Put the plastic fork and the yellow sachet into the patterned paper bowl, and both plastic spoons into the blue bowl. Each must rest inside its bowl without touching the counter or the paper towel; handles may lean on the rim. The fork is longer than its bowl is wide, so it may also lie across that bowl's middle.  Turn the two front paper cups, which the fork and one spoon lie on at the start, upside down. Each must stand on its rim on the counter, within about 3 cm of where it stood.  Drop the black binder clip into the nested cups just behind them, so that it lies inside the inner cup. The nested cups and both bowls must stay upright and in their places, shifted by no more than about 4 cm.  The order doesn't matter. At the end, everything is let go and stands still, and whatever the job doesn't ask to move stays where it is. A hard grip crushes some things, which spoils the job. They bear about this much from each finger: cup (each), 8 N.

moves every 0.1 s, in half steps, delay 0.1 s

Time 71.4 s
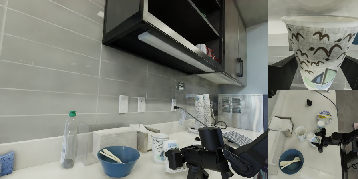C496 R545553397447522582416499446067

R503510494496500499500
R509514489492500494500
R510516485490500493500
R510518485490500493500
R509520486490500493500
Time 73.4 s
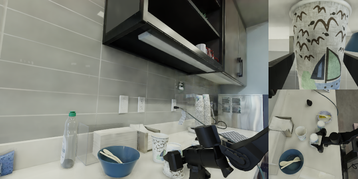C496 R546555396449532580416500446086

R516432487
R526430478
R537430466
R543430461
R544430459
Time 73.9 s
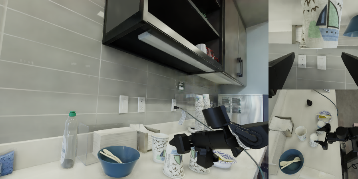C496 R552538391449532580416501446086

R547430460
R527456476
R509486492
hold
hold
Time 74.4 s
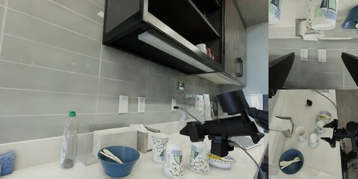C496 R558528385449532580416501446086

hold
hold
hold
hold
hold
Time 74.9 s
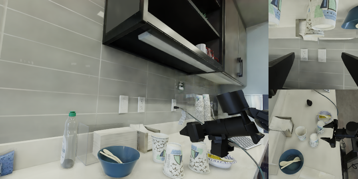C496 R558528385449532580416501446086

hold
hold
hold
hold
hold
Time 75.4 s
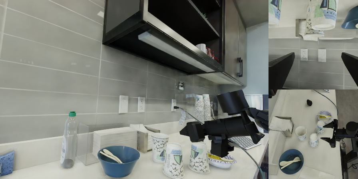C496 R558528385449532580416500446086

hold
hold
hold
hold
hold
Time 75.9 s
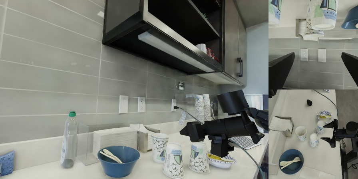C496 R558528385449532580416500446086

done
